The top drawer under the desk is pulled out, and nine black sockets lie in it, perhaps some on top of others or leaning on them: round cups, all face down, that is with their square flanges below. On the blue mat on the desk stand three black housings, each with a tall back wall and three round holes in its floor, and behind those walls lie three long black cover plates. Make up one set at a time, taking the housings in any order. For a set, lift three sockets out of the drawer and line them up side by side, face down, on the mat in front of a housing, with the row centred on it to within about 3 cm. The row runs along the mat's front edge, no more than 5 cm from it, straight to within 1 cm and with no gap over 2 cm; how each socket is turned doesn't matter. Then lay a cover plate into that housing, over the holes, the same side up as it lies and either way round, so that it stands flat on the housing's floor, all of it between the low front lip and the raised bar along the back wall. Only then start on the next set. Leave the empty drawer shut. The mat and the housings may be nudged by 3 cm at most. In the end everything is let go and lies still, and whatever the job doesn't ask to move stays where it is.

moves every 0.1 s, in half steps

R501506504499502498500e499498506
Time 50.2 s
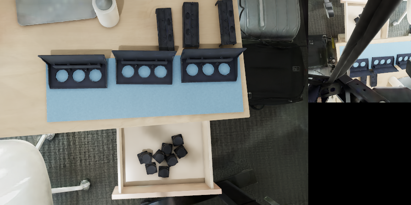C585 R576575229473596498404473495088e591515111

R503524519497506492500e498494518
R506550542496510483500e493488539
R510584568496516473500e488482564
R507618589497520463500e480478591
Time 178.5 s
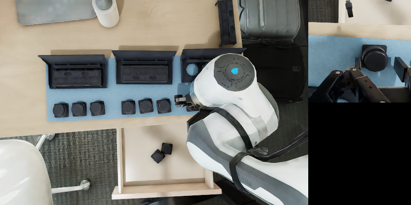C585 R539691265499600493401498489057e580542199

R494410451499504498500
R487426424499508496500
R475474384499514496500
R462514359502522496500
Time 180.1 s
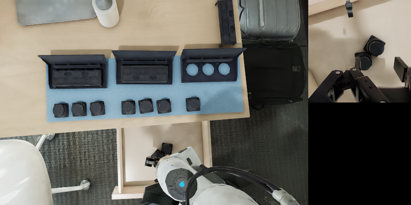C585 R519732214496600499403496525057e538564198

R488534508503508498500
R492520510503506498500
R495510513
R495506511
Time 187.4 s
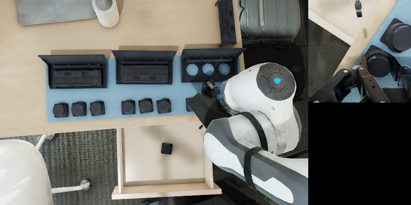C585 R553695263494600495441500581040e579540198

R503500508503494498490
R503502508503494498490
R503502505503494498490
R503502505502494496490
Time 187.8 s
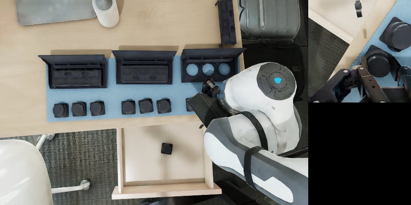C585 R553695263494600496440500580040e579540198

hold
hold
hold
hold
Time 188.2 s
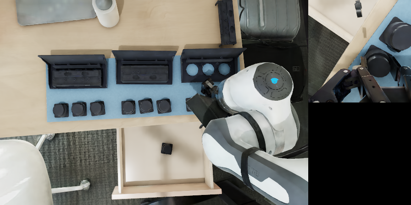C585 R553695264495600496439500579040e578540198

hold
hold
hold
hold
hold
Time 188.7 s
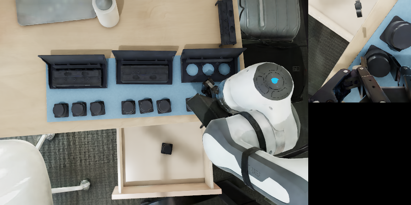C585 R553695264496600496439500579040e578540198

R499500498500502500517
R499500498500502500517
R499500498501502502517
R499500498500502500511
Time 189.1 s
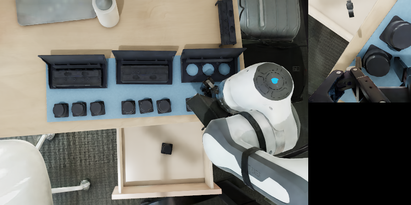C585 R553695264495600497439500579056e578540198

hold
hold
hold
hold
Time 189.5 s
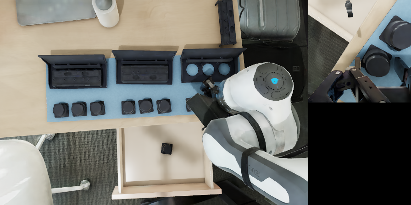C585 R553695264495600497439500579057e578540198

hold
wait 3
R499476498
R499454498
R498426487
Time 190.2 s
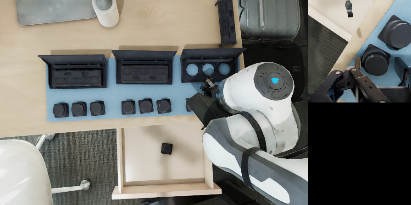C585 R553693265495600497439499579057e578539197

R497400471
R492408424500502500500
R489424380500506500500
R480458332499508498500
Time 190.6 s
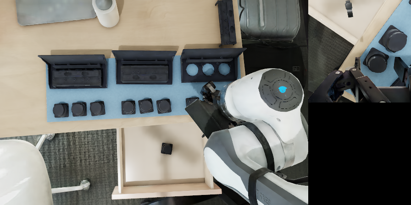C585 R551684257496600498440500580057e577531189

R472482306502510499500
R458524313503512498500
R449556332503512498500
R442600380505512497500
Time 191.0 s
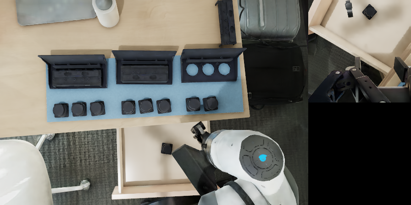C585 R543689231497600498444500583057e570528183

R438636423506510498500
R436664463505510497500
R439684488503508498500
R444682507503508498500
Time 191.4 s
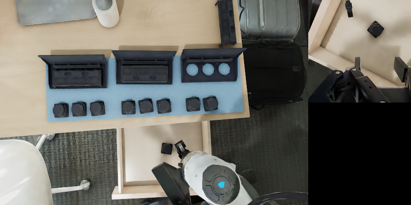C585 R533709220497600500448499585057e554541192

R450672519505508497500
R458646524505508497500
R464622525505506497500
R472588524505504497500
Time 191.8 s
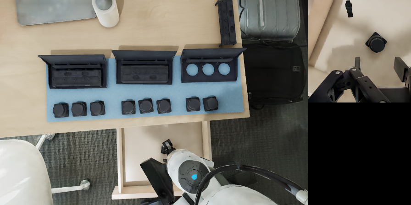C585 R526729220499600500450499587057e543560200

R480564523504504499500
R490538521
R497520521
R500508517
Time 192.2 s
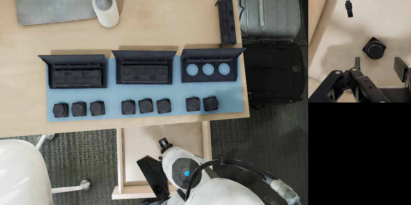C585 R524735221499600501450499587057e540567201

R501504516
R502502513
R503502512
R502502511
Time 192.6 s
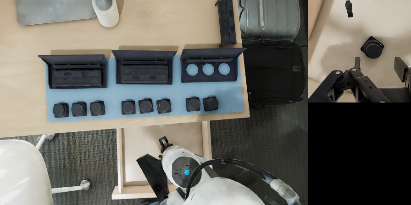C585 R524735222498600501452498588057e540567201

R502502506
R502502503
hold
hold
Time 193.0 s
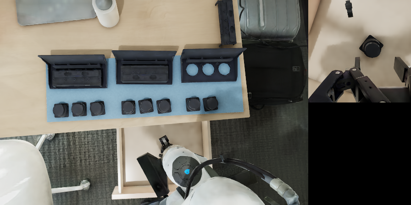C585 R525735222499600502452498588057e540567201

hold
hold
hold
hold
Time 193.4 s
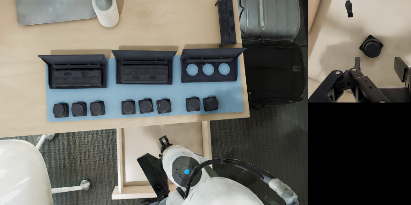C585 R525735222499600502451498587057e539568201

hold
R500522500
R498544501
R499568503499500498500
R498586504
R499588506
